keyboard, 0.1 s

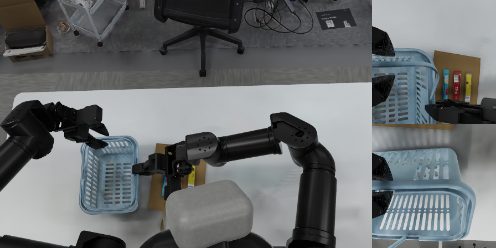R -193 1151 293, -71 70 -2, -70 -71 -2, 14. L -290 1071 389, 43 90 3, 3 2 -100, 28. Camera 1295, -1 92 38, 100 1 0

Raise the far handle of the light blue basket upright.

R> x14 L> a1 f1 s4
